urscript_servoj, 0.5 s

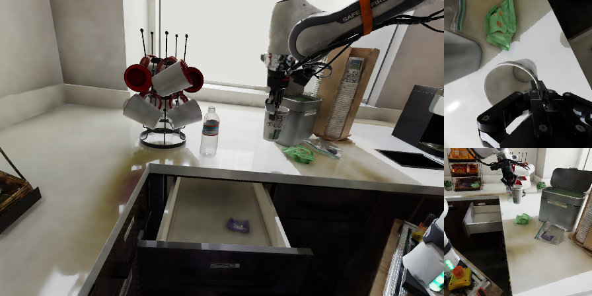R joints 17 -2 -11 -122 -20 121 2, 550 -1 183, 7 -27 -96, -24 93 -28, 9. Camera 172 682 369, 60 -69 -41, -71 -69 12
servoj([0.2944, -0.0314, -0.1842, -2.1244, -0.3532, 2.1144, 0.0335])
rq_move(229)

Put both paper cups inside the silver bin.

servoj([0.2888, -0.0478, -0.2056, -2.0819, -0.3477, 2.0701, -0.0105])
rq_move(231)
